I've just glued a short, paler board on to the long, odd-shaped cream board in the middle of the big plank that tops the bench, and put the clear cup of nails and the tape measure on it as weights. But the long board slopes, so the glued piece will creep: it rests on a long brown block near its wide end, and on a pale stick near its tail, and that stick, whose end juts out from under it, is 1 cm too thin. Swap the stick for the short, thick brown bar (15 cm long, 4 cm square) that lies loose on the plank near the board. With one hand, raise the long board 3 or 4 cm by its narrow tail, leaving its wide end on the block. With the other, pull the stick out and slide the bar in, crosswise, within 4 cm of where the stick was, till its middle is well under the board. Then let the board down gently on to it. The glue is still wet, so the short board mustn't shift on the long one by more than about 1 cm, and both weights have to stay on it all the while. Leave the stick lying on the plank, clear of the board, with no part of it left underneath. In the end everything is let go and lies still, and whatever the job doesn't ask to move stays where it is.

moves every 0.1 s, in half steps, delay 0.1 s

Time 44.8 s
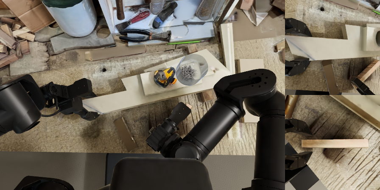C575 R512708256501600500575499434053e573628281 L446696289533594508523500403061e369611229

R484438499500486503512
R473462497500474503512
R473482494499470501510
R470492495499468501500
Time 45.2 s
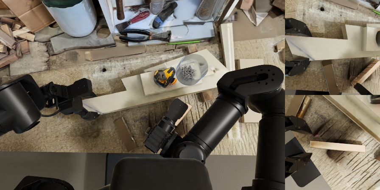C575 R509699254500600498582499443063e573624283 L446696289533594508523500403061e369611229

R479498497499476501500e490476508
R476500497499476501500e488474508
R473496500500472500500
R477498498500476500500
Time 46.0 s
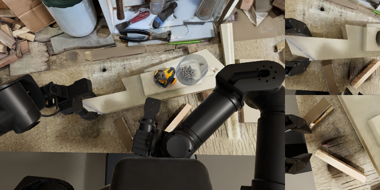C575 R499699251501600495598498479065e570620284 L446696289533594508523500403061e369611229

R474498496497472500500
R474500499500476500500
R477500498500478500500
R477500496499476501500
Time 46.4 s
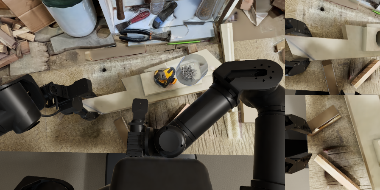C575 R495699250502600494600498497065e567619285 L446696289533594508523500403061e369611229

R476500497499476501500
R486498501500486500500
R486498501500488500500
R484500497500484500500e490508499
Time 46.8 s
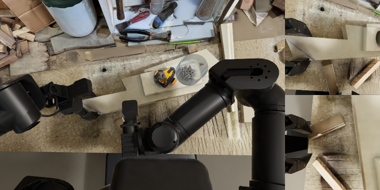C575 R491699249502600493599498511065e564618285 L446696289533594508523500403061e369611229

R483500498499482501500e487510499
R483500495499484501500
R487500499500488500500
R489500498500488500500
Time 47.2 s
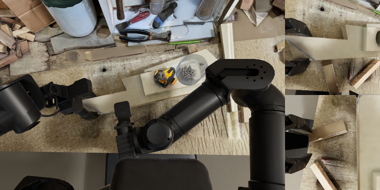C575 R488699249503600492597499522065e562619285 L446696289533594508523500403061e369611229

R489500501500488500500
R489500498499490501500
R490500499499490501500
R490498499500490500500
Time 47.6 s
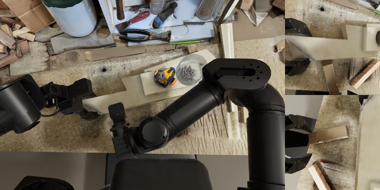C575 R487699248503600492595499530065e560619285 L446696289533594508523500403061e369611229

R492498500500492500500
R492500500500494500500e493508499
R493500502500494500500e494510497
R494500497
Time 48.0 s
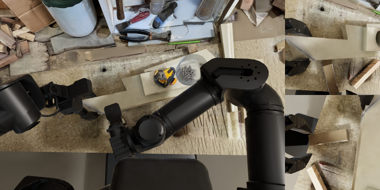C575 R485699248504600491594499535065e559619285 L446696289533594508523500403061e369611229

R494500497500494500500
R493500499500494500500
R494500500500494500500
R494500500
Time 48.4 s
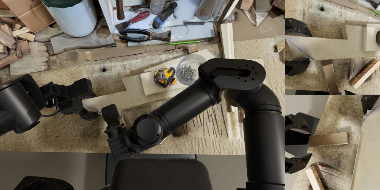C575 R484699247504600491592500539065e558620285 L446696289533594508523500403061e369611229

R493500499500494500500
R493500499500494500500
R494500500500494500500
R494498500
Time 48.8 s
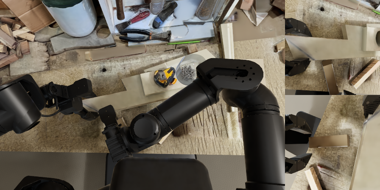C575 R483699247505599491590499543065e556619285 L446696289533594508523500403061e369611229

R494498500500494500500
hold
hold
hold
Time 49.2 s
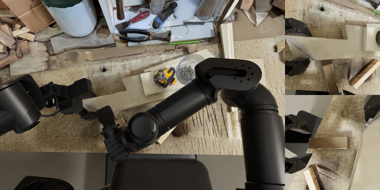C575 R482699247505599491589499545065e555619285 L446696289533594508523500403061e369611229

hold
R500506500
R500514500
R499518501
R500518500
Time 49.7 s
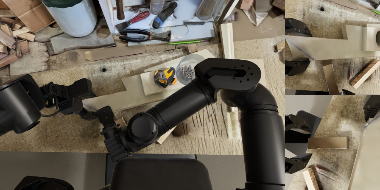C575 R482700247505599491589500545065e555619285 L446696289533594508523500403061e369611229

R500512500
R501512499
R500514500
R501514499
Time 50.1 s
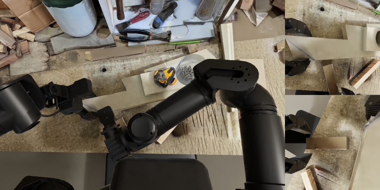C575 R482702247505599491589500545065e555621284 L446696289533594508523500403061e369611229

R500512500e506516497
R500510500e506516497
R500510497
R500508500
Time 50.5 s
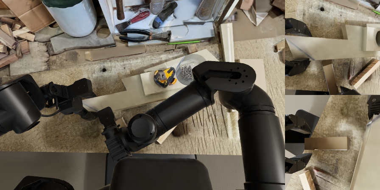C575 R482704247505599491589500546065e555623284 L446696289533594508523500403061e369611229

R501510501
R501510501
R501508499
R501508499
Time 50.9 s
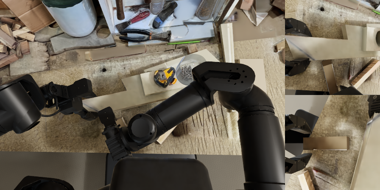C575 R482706247505599491589500545065e555623284 L446696289533594508523500403061e369611229

R500508500
R500508500
R500504500
R501504499
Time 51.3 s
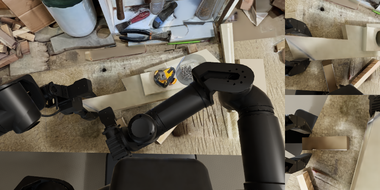C575 R482707248505599491589500545065e555624284 L446696289533594508523500403061e369611229

R501506499
R500508500
R500508500
R500506500500500503500
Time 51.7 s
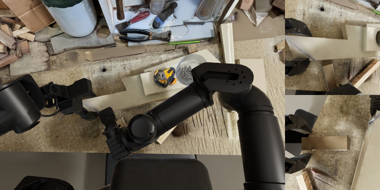C575 R482708248505599491589500545065e555624284 L446696289533594508523500403061e369611229

R501506499
R504506498
R501504499500500500460
R501502499500500500460
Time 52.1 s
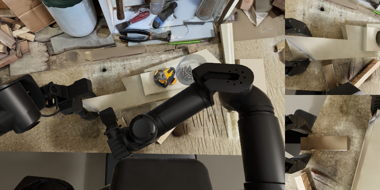C575 R482709248504600491589501545061e555625284 L446696289533594508523500403061e369611229

R501500499500500500460
R501500499500500500461
R501502499499500499461
R500502500499500499461
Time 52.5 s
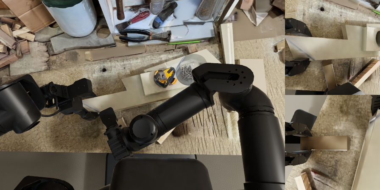C575 R482709248504600491589501545040e555625284 L446696289533594508523500403061e369611229

hold
hold
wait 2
R505496510500504500490
R512492519500506500490
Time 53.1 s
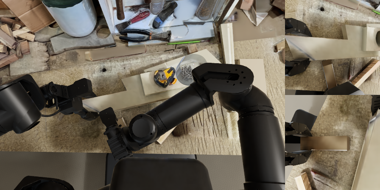C575 R482709248504599491589501545040e556625284 L446696289533594508523500403061e369611229

R514488523500508500490
R513490525500508500490
R514496526500508500490
R517498526501510499490
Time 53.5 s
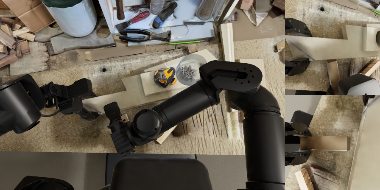C575 R485707252504599490591501540040e560624284 L446696289533594508523500403061e369611229

R512498519501508501490
R512496519501508501490
R514496523500508500490
R516496528500510500490
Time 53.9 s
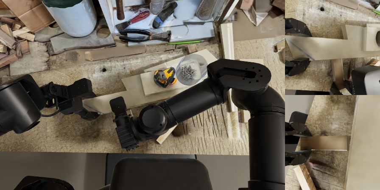C575 R488707255503599490594500535040e564623284 L446696289533594508523500403061e369611229

R510498522500508500490
R508498524500508500490
R508498526501510501490
R513498533501512501490
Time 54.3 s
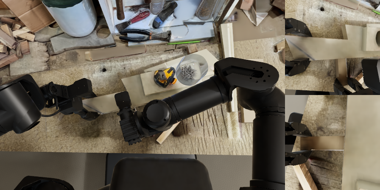C575 R490707260503599490596500530040e568623284 L446696289533594508523500403061e369611229

R508496524500508500490
R506496524
R504498528500504500490
R506498535503506500490
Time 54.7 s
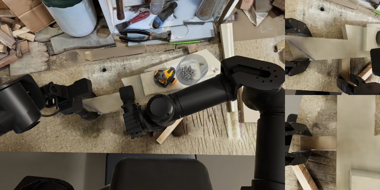C575 R492707264502599489597500525040e571622284 L446696289533594508523500403061e369611229

R504496525
R501496525
R499498528
R499498531
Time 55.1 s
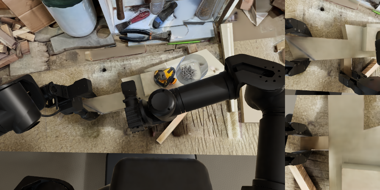C575 R493708269502599490597500524040e572621284 L446696289533594508523500403061e369611229

R497496527
R497496524
R496496523
R495498520
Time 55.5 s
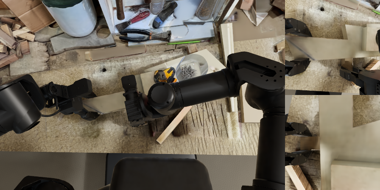C575 R493708274502600490597500523040e572620284 L446696289533594508523500403061e369611229

R494496519
R495496517
R495496517
R496498513
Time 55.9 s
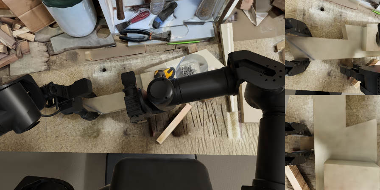C575 R492708277502600490597500523040e571620284 L446696289533594508523500403061e369611229

R495498512e499508499
R495498512e499510499
R495500509
R498500509
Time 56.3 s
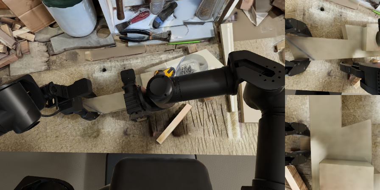C575 R492708279502600490597500523040e571621284 L446696289533594508523500403061e369611229

R496500507
R496500507
R496498507
R496498507
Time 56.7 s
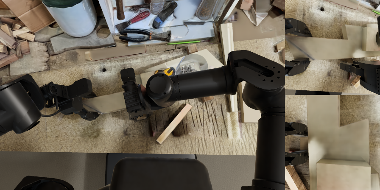C575 R492708280502600490597500523040e571621284 L446696289533594508523500403061e369611229

R496498507
R496500507
R496500507
R496498507
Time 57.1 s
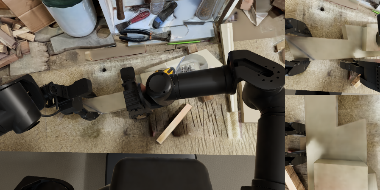C575 R491708281502600490597500523040e571621284 L446696289533594508523500403061e369611229

R497498506
R497498506
R495498506
R496498507
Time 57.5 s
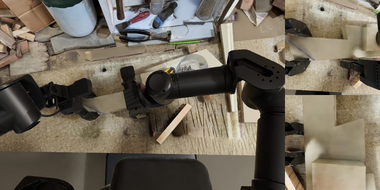C575 R491708282502600490597500523040e570621284 L446696289533594508523500403061e369611229

R496498504
R496498504
R497498503
hold
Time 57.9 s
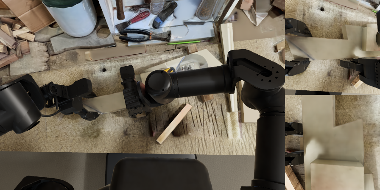C575 R491708282502600490597500523040e570621284 L446696289533594508523500403061e369611229

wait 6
R500500500500500500521 L500504500
R500500500500500500521 L500506500
R500500500500500500519 L499508499501500499490
R500502500500500500508 L499510499
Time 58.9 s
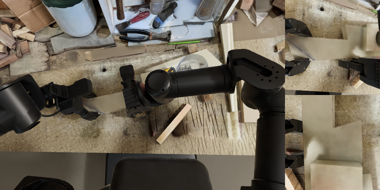C575 R491708283502600491597500523054e570621284 L446697289534594508523500403061e369611229

L500510497500500497490
L499510499
L500506497
L501504499
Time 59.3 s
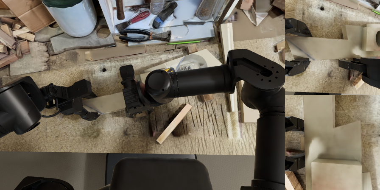C575 R491708283502600491597500523059e570621284 L446698289535593509523500403061e369612228

L500506497
L500508497500500497490
L500508497
L500506497
